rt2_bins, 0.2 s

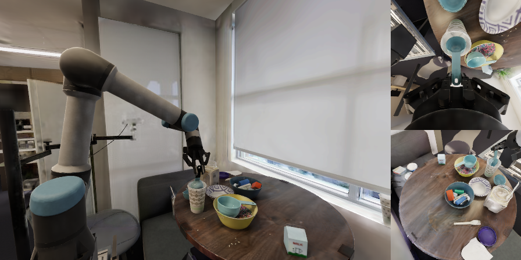R 463 11 200, -16 -67 -73, 98 -22 -1, 20. Camera 166 -551 430, 44 89 -9, 89 -45 -1

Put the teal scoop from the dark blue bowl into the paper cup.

0 128 128 121 128 128 128 255
